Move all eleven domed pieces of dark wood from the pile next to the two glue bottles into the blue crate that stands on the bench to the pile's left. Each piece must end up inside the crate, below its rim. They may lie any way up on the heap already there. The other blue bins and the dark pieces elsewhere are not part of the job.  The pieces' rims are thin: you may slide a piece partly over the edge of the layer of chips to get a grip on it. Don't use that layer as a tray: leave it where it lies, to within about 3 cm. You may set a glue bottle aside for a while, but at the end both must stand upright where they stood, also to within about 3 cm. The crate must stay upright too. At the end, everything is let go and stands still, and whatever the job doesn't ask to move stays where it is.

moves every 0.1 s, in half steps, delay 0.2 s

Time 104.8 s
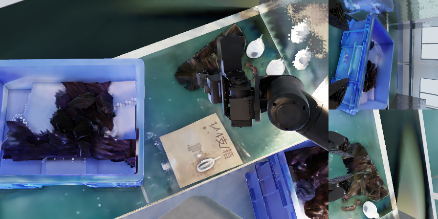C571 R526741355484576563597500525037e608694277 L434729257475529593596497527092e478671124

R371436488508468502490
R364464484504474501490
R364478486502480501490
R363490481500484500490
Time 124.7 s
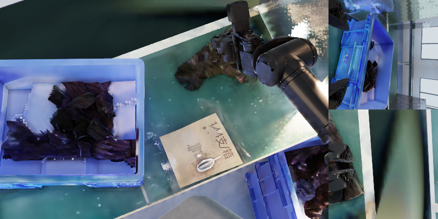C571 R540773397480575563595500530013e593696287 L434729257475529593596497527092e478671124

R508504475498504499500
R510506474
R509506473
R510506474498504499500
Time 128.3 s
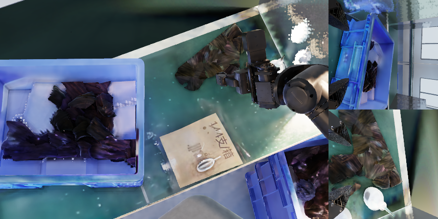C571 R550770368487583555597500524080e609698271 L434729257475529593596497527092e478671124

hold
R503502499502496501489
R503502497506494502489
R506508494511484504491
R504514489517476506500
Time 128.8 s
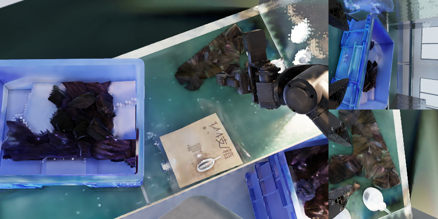C571 R550770369484581557596500527072e612697269 L434729257475529593596497527092e478671124

R511526485514480502500
R505536478510484503500
R504530489504490501500
R505528491
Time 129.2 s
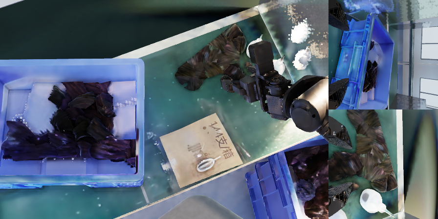C571 R551774367474574562592500539070e616695265 L434729257475529593596497527092e478671124

R500510500500498500474
R496502501501500503474
R498498499502500501480
R499500497500498500484
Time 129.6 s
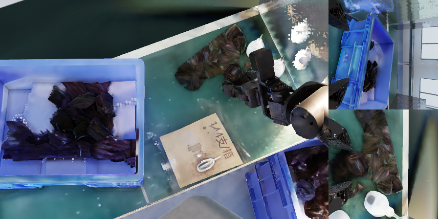C571 R552776367474574562592500539061e617695264 L434729257475529593596497527092e478671124

R500500500500498500484
R500500500500498500484
hold
hold
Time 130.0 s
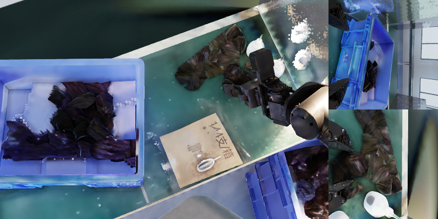C571 R551776366473574561592500540061e617695264 L434729257475529593596497527092e478671124

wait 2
R500496500
R500492500
R498474499
R497456501
R475432498
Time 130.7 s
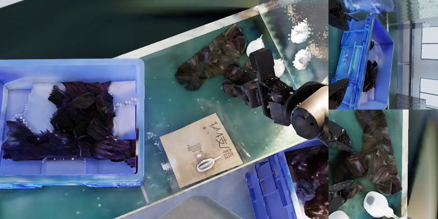C571 R552775366473575561591500540061e617695265 L434729257475529593596497527092e478671124

R453418489
R418404480503496503490
R402400479505494504490
R391400473504492506490e453534521
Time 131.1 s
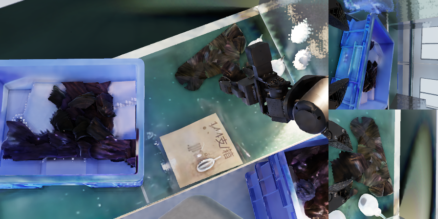C571 R544761363474575561591499540061e616694267 L434729257475529593596497527092e478671124

R391398473505494504490e441538527
R387398474504496506490
R383402473505494504490
R376422466503492503490
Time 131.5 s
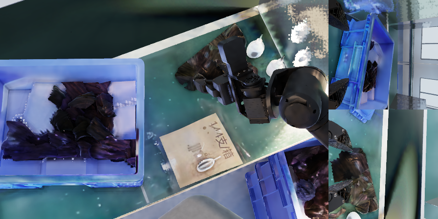C571 R523742357471574561590499543061e606699272 L434729257475529593596497527092e478671124

R371434465503492503490
R364456460501494503490
R360472457499494502490e379524522
R360488453497494501490
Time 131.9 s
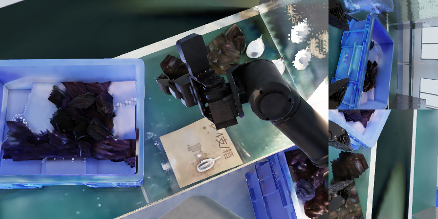C571 R499729350469572562589499546061e587704279 L434729257475529593596497527092e478671124

R359494455
R365512456498494499490
R367526455496494499490
R402568464489496494490e435488506
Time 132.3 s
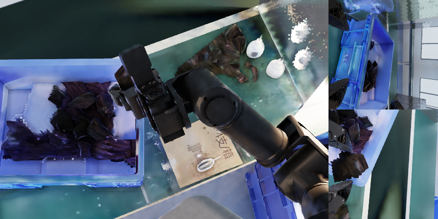C571 R471729341467573560587500549061e565707282 L434729257475529593596497527092e478671124

R431602472484498491490e457486509
R470606490485500487490
R480590489487498489490
R492560498491500495490
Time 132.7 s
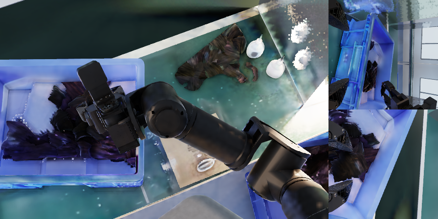C571 R456747336470580552587500550061e554706282 L434729257475529593596497527092e478671124

R494538498
R496514499498500499514e504490514
R497504497499500497514e503488516
R501498503503500499511
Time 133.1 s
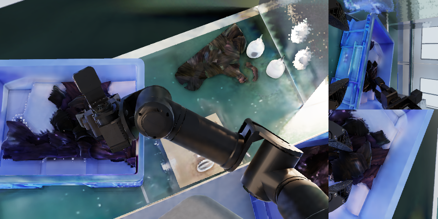C571 R455756335472583548587501550065e552705283 L434729257475529593596497527092e478671124

R500500500500500500505
hold
hold
hold
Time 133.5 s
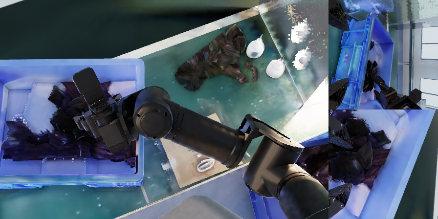C571 R455756336472583548587500550072e552704284 L434729257475529593596497527092e478671124

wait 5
R501486503504500501500
R503474503
R510446507509500505500
R517422514514500509500e536490520
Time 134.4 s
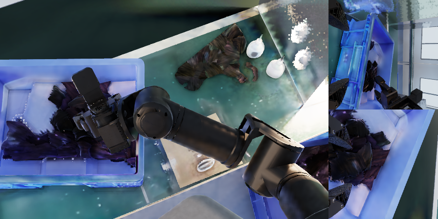C571 R455751336471582550587500550072e555703285 L434729257475529593596497527092e478671124

R545404531518504510500e558488523
R569402547520508509500
R598436567513522506500
R617472573503532503500
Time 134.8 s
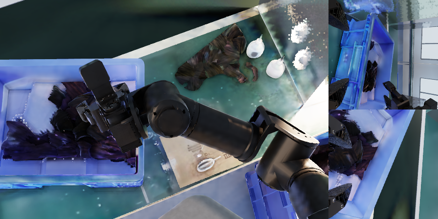C571 R465734343469573561589500546073e564702287 L434729257475529593596497527092e478671124

R626496578500534500495
R624500580502532501495
R626506578503532499493
R628508579501534498495
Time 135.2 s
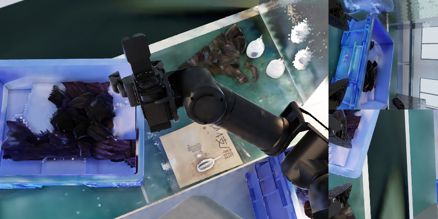C571 R487732357481572566596500527070e574702287 L434729257475529593596497527092e478671124

R624522578498538499500e529508482
R625534576497542501500e514514482
R615552566492550504500
R611560565489554503500
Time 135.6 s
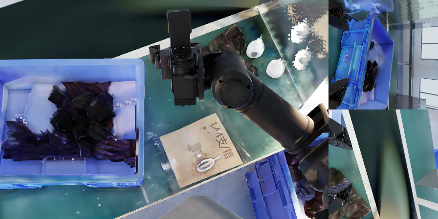C571 R514736374502573568600501496065e580702286 L434729257475529593596497527092e478671124

R606570562487554502500
R608572564489556503500
R606572563490554505500
R602572562490554505500e441482527
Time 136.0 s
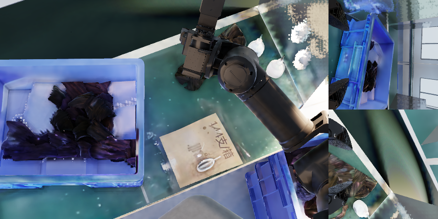C571 R534748386523578558592502462065e576703286 L434729257475529593596497527092e478671124

R588560552491546503500e441472533
R569550541491538503500
R549530530494526500500
R532516519496516501500
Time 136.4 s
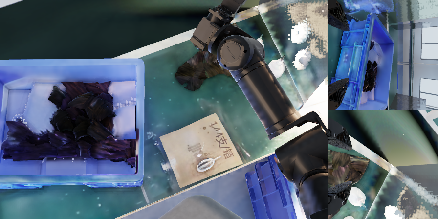C571 R553762397538582542574500433065e567698292 L434729257475529593596497527092e478671124

R511506510499506502500
R507502504
hold
hold
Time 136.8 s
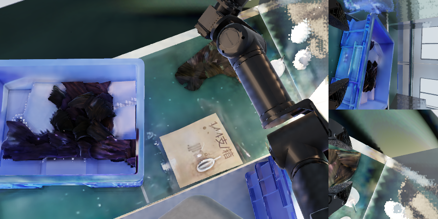C571 R555764399539583540571500429065e563695295 L434729257475529593596497527092e478671124

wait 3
R506504500501498498460
R513508500500496500460
R527518500498490499460
R535524501500486500467
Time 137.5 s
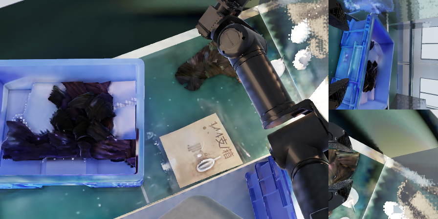C571 R556764399539583540572500430039e565695295 L434729257475529593596497527092e478671124

R534536500500492500479
R523544501498496499489
R511534499
R502520501
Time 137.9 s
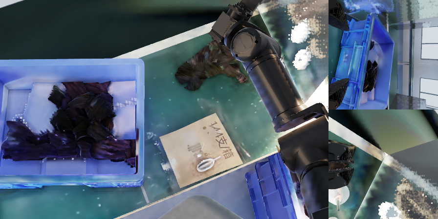C571 R562771400536583542576500435004e569696294 L434729257475529593596497527092e478671124

R496510499
R494504494
R487502487500496500500
R481502481
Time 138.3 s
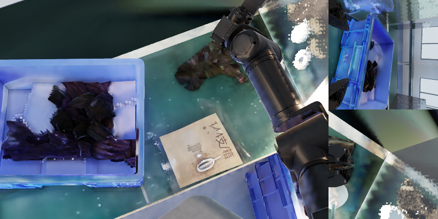C571 R563773400536583542576500435002e568696294 L434729257475529593596497527092e478671124

R478502472500496500500
R471504466500494500500
R470506463500478500500
R471506461498464499500
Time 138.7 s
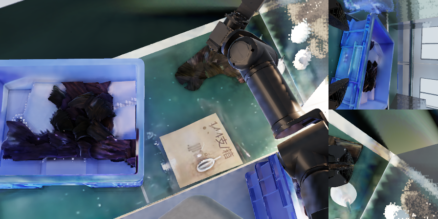C571 R558773395535582545578501438002e572700290 L434729257475529593596497527092e478671124

R479506466498464499500
R480506470498470499500
R486508477498480499500
R491508482498488499500
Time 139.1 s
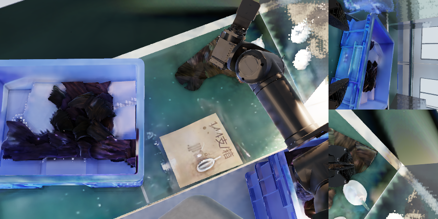C571 R553773390523582552591500458002e580704285 L434729257475529593596497527092e478671124

R494500492498494499500
R497492497
R496478499
R497466501
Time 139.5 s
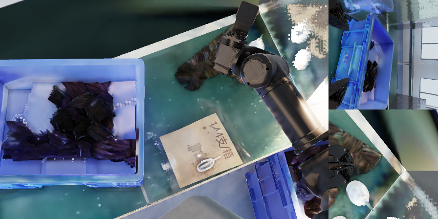C571 R553773388522583552592500462002e583704283 L434729257475529593596497527092e478671124

R485462501511488497540
R475464500521478494540
R473480491519478493540
R478486491514482496535
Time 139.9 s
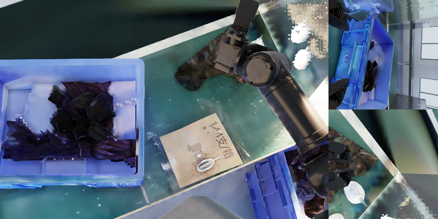C571 R550765389519577561595501470034e586704282 L434729257475529593596497527092e478671124

R489494494505490497524
R497498497501498498513
R499500497501500498505
hold
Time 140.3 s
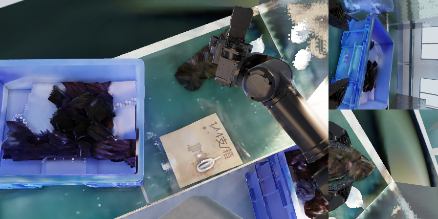C571 R548763388516574565597500476063e589705279 L434729257475529593596497527092e478671124

R496502499
R497502497
hold
hold
